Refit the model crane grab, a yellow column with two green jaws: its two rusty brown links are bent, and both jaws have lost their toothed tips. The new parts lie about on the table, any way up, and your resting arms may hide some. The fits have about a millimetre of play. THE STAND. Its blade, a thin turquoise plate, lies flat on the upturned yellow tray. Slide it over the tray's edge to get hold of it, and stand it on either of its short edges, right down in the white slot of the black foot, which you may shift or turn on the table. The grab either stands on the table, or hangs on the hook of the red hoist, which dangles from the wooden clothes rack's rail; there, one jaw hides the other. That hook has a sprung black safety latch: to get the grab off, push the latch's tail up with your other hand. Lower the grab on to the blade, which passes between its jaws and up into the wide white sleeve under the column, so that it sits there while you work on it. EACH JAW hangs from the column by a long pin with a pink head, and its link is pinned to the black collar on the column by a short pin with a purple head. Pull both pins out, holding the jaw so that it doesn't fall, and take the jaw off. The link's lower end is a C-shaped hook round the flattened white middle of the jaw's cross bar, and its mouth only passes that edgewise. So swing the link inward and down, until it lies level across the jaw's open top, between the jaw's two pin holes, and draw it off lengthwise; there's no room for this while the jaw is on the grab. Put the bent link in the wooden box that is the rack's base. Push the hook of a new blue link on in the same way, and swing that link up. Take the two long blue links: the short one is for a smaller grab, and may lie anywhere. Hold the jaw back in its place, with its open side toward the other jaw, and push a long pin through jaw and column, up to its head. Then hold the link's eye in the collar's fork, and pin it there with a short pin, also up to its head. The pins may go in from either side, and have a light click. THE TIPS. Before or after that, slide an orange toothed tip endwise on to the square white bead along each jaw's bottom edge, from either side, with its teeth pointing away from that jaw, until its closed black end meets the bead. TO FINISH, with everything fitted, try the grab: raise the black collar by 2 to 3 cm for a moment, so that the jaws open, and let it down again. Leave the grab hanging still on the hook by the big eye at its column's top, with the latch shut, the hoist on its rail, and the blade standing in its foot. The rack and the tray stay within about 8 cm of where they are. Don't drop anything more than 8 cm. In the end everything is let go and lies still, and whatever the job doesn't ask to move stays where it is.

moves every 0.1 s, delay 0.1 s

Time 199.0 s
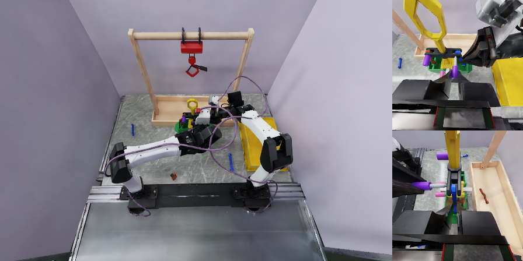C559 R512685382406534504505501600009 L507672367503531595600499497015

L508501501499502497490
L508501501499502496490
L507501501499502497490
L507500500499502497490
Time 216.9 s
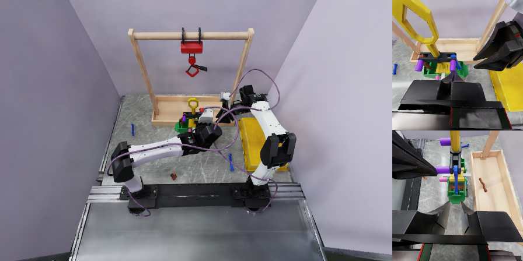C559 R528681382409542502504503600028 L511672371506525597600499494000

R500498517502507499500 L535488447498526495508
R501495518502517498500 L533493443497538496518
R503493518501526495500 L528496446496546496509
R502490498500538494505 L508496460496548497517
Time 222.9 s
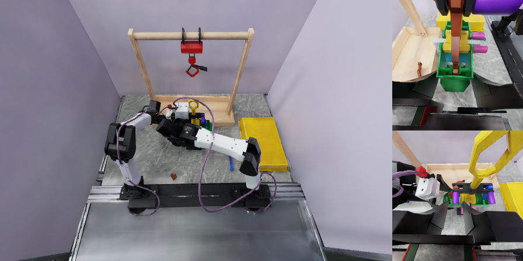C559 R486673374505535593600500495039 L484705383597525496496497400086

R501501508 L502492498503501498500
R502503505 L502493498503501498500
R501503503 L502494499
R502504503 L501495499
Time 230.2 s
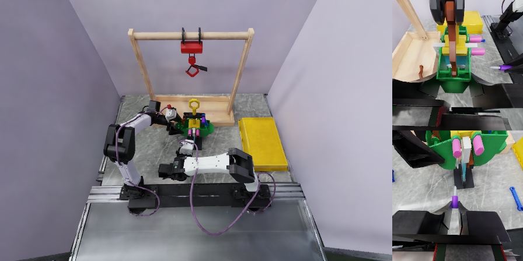C559 R488708344509544589599507487015 L484703383597522495495500400070

R532575494494505494490
R523565496495504495490
R514551497496503497490
R511541497497502497490
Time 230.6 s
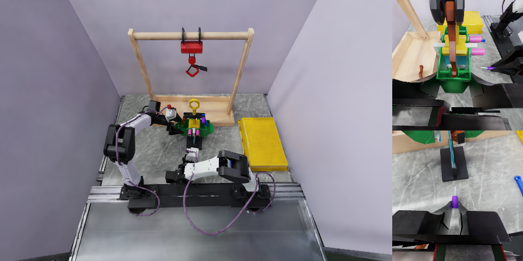C559 R495729342514546587598503482015 L484703383597522495495500400070

R511530497497501497490
R512523497497501496490
R513519498496501495490
R514517498496501495490
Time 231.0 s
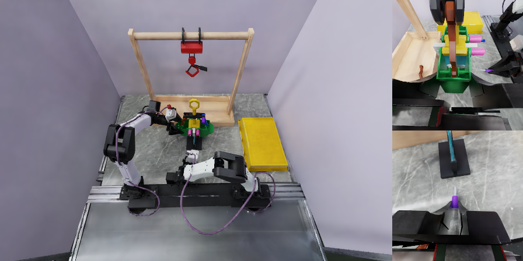C559 R495734342514547587598506481015 L484703383597522495495500400070

R515517498496501494490
R515517497496501494490
R514515497497501494490
R510511498498500495490
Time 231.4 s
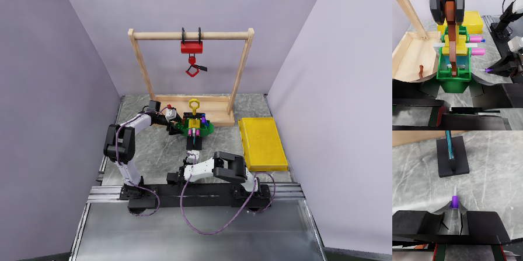C559 R496736342515548587598504481016 L484703383597522495495500400070

R506505499499500497490
R503501500
hold
hold
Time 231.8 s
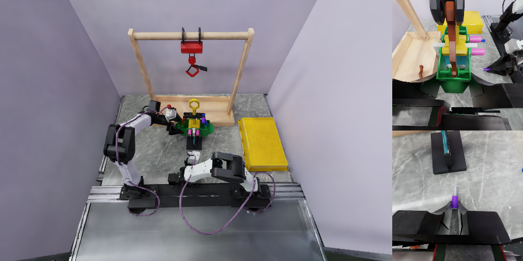C559 R498738341516549586598501481016 L484703383597522495495500400070

R500498501
R500498501
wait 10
R500499501500500500519
R500499501500500500519
R502498500500500498518
R505498499500500496500
R510486500500498491500
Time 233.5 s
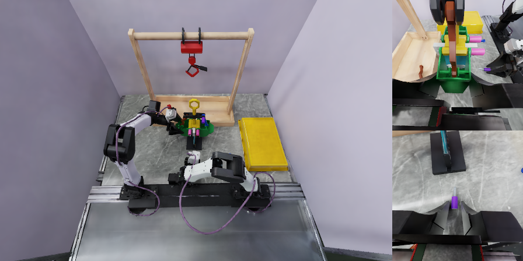C559 R499738342517549586598499481033 L484703383597522495495500400070

R513474501501497488500
R509455507502494480500
R502437514504492475500
R491426524505489468500
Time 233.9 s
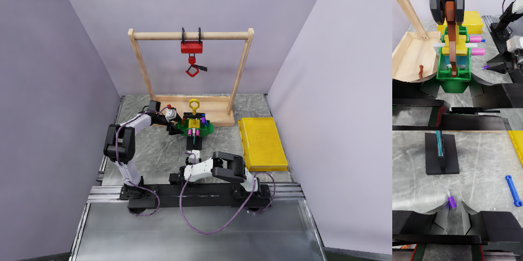C559 R503734342522547586597485483033 L484703383597522495495500400070

R489424530506488461500
R490429533506487455506
R490437533506486449506
R491451530505488452507
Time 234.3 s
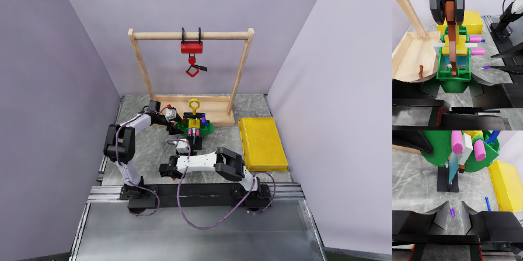C559 R496712350525536590591460491037 L484703383597522495495500400070

R488456527504490458500
R490461523504491466500
R491464520504492470500
R496472514503494475500
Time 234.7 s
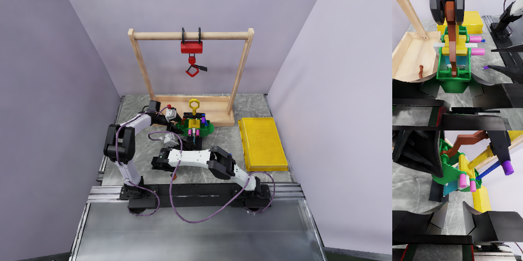C559 R492701358528524593572431496041 L484703383597522495495500400070

R495479511503495481500
R498488506502496486500
R501493503501497489500
R500495502501498493500
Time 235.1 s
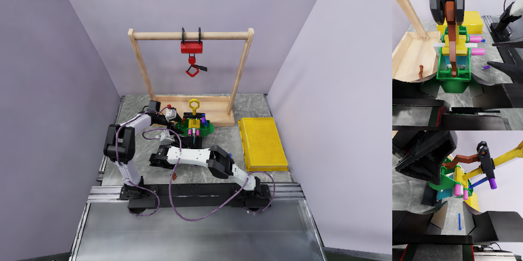C559 R491695361527518595561421498041 L484703383597522495495500400070

R499497502501499496500
R499498502
R498498502
R498498501
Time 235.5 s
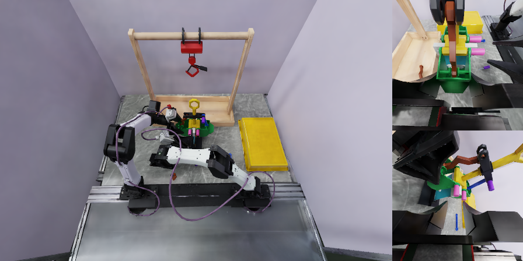C559 R491695361527518595558418499041 L484703383597522495495500400070

R498499501
hold
hold
hold
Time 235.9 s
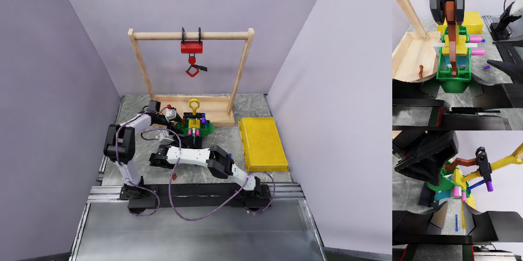C559 R491694362526516595558418498041 L484703383597522495495500400070

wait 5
R502500499
hold
R502500499
hold
hold
hold
R502499499
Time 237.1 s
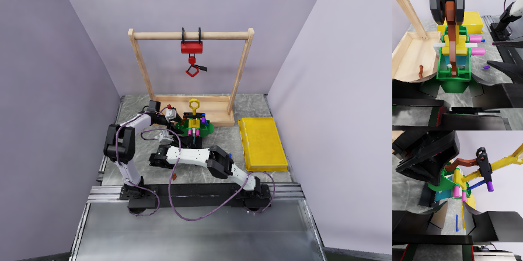C559 R490694362526516595558419498041 L484703383597522495495500400070

R502499499
R502499499
R502500500
R502499501500499499500
R502499502
R502499503
R499496505501499504500
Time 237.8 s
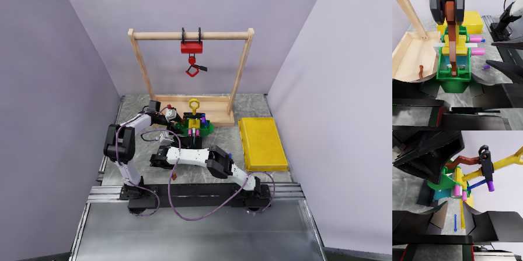C559 R492696362527516595554416499041 L484703383597522495495500400070

R498493507502500508500
R496493508503500511500
R493492510504500514500
R491493510504500514500
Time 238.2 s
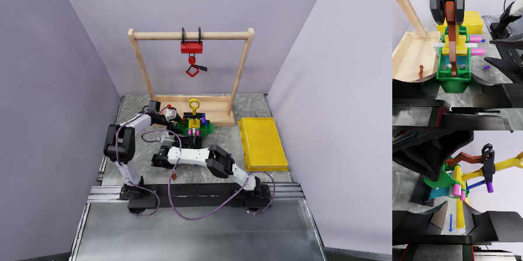C559 R494696362528516595547412501041 L484703383597522495495500400070

R490494510504499515500
R489493510505499515500
R489493510505499515500
R487491511505500516500
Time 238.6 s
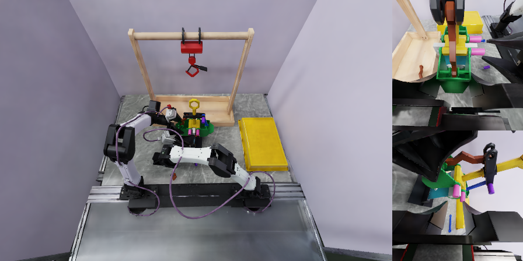C559 R495696364528516595546411502041 L484703383597522495495500400070

R488492511505500516500
R489493511505500515500
R489493511505500515500
R488491511505500515500
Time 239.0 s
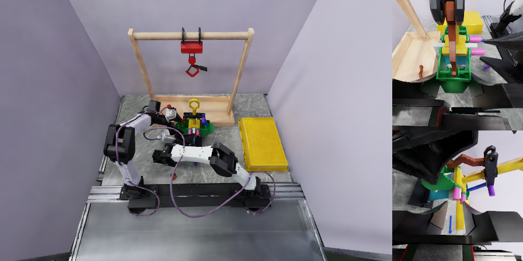C559 R494696365528516595547412502041 L484703383597522495495500400070

R488491511505500516500
R489491511505500515500
R490490510506499515500
R489490511506499516500
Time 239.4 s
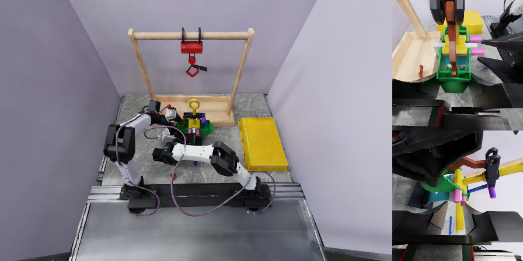C559 R494697367528517595546411502041 L484703383597522495495500400070

R488490511506499516500
R487488512506500517495
R488488512506500516495
R489489509506500515500
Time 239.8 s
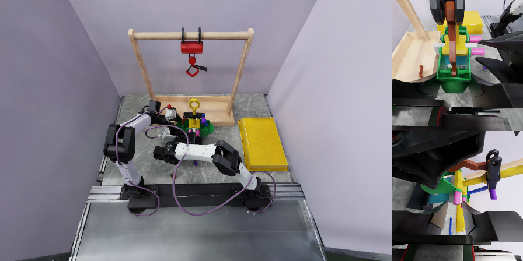C559 R494697369527517595547412502039 L484703383597522495495500400070

R489489507506500515500
R488488506506500516500
R489488506506500516500
R489488505506500516500
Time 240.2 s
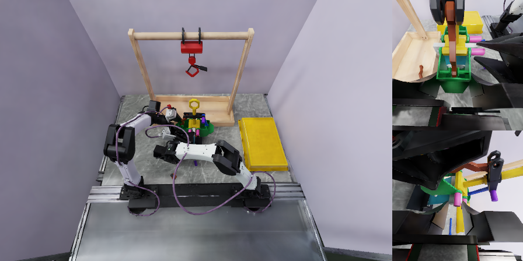C559 R495697369527517595546411502037 L484703383597522495495500400070

R490488505505500515500
R489491505505501514500
R490497505504501512500
R490502504503501509500
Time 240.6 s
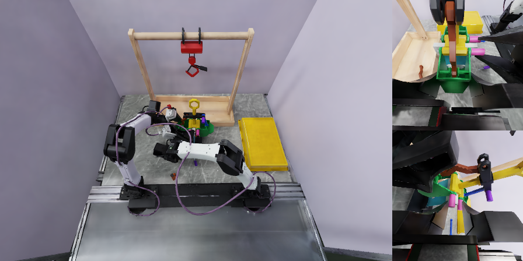C559 R495694370526516595551414500037 L484703383597522495495500400070

R489503503503500509500
R490503502502500508500
R491503502502500506500
R495503501501500503500
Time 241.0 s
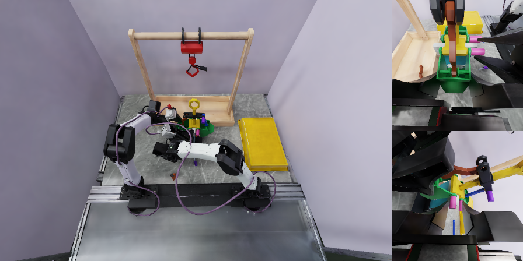C559 R493693370526516595556417499037 L484703383597522495495500400070

R497503500
R498504500
R499504500
R499504500
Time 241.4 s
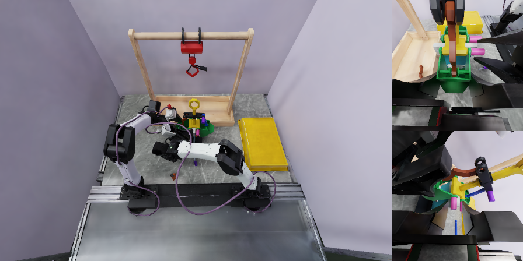C559 R492693371525515595558419498037 L484703383597522495495500400070

R500503500
R500503499
hold
hold
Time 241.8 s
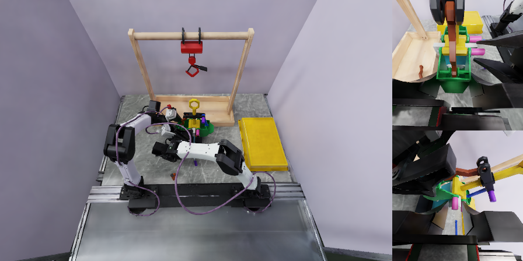C559 R492694371525515595558419498037 L484703383597522495495500400070

hold
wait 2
R500499500500500500463 L500498501
R500499500500500500463 L500497502501500500490
R501500499500500500475 L500497502
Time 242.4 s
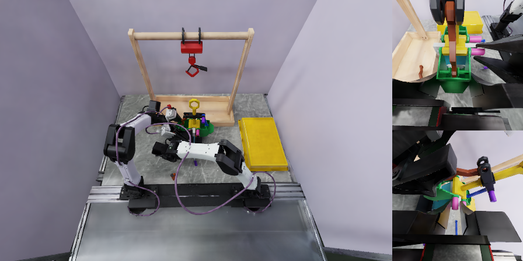C559 R492694371526515595558419498021 L484703383597522495495500400070

R502500499499500499485 L501497502
R502500498499500499485 L501497501
R502500496499500499485 L500497501
R502500495 L500497502
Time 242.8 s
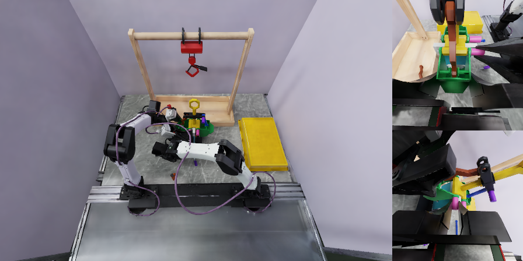C559 R492694371526515595558419497016 L484703383597522495495500400070

R503500494 L500497502
R503500493 L501497501
R503500492499500497490 L500498501
R502501491499499498490 L500498502
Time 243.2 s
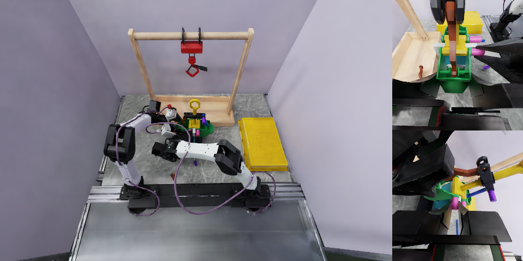C559 R492694371527516595560420496017 L485703382597522495495500400070

R502501489 L500498502
R499503488499499502490 L500498502
R497505488499499507490 L500498502
R495505486499500516490 L500498501
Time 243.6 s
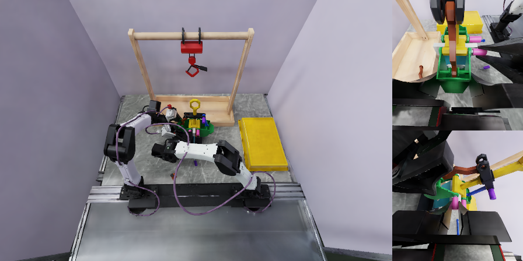C559 R492694369527516595561421496016 L485703382597523495495500400070

R493505484500499525490 L500498501
R494503480499499533490 L500498501
R494502476499498540490 L500498501
R494502472498497544490 L500498502
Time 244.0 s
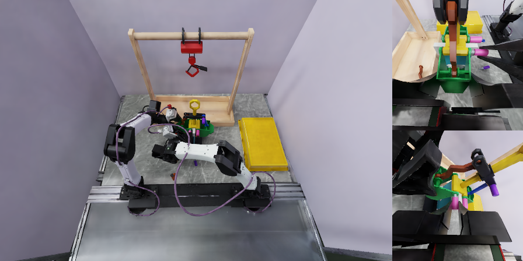C559 R492694368526516595572431492016 L485703382597523495495500400070

R493501471498497544490 L500498502
R493500474498497543490 L500498502
R494499476499497541490 L500498502
R499499477499498537490 L500498502
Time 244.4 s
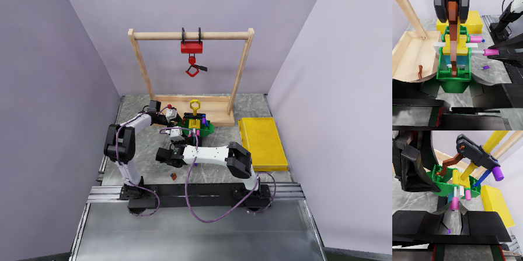C559 R492694362518521596590457492016 L485703382597523495495499400070

R502499475498497533490 L499498502
R502499472498496526490 L499498502
R504500474498497521490 L499498502
R504499480498499515490
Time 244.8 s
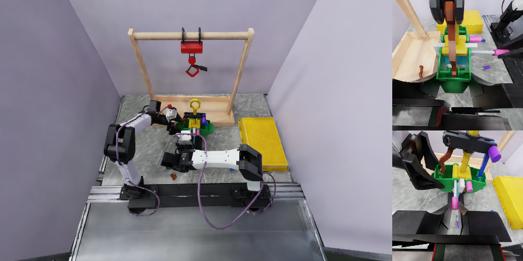C559 R492694356509524597599489494016 L485702383597523495495501400070

R504500482498499510490
R503499480498499505490
R503498479498499503490
R503498484498499503490
